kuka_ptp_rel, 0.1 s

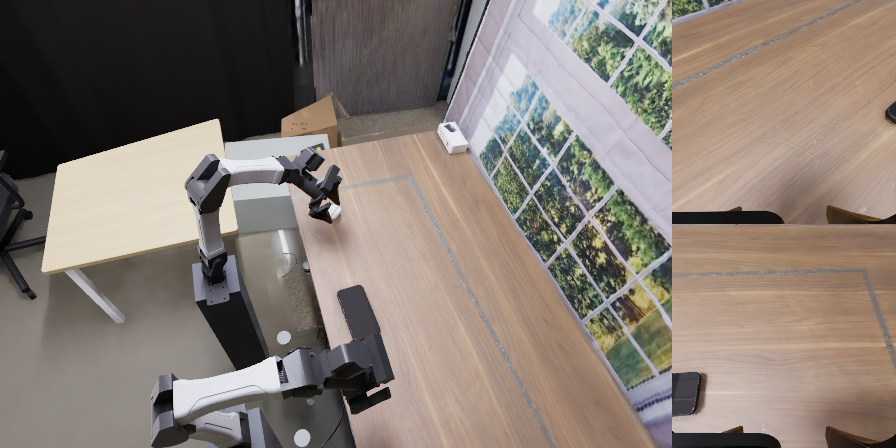R joints -1 73 72 -43 1 1, 336 -259 217, 72 -3 -69, -4 -100 1, 73. L joints 22 99 70 -24 39 45, 414 325 104, 66 -42 -62, -57 -82 -6, 74. Camera 191 -502 1197, 16 57 -80, 96 -27 0

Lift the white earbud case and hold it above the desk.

L: PTP_REL {A1 2.09, A2 4.25, A3 6.19, A4 -6.71, A5 -1.00, A6 5.42}
